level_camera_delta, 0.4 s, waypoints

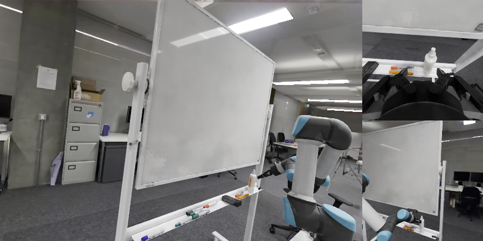R 684 416 1332, -51 66 55, 71 -3 70, 85. Camera 568, 1 6 100, 99 -15 0

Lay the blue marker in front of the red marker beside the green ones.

R354509368501465473501
